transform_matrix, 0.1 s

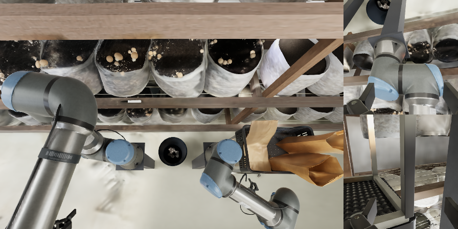R -155 -562 549, 92 39 7, -39 92 0, 88. L -211 406 1270, 54 -21 -81, 26 96 -7, 87. Camera -103 13 1931, 35 0 -94, -1 -100 0
right matrix: 0.061 -0.392 0.918 -0.155 0.028 0.920 0.391 -0.562 -0.998 0.002 0.067 0.549; gripper: 0.088
left matrix: -0.797 0.262 0.543 -0.211 0.174 0.962 -0.209 0.406 -0.578 -0.072 -0.813 1.270; gripper: 0.087

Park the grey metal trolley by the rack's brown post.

done
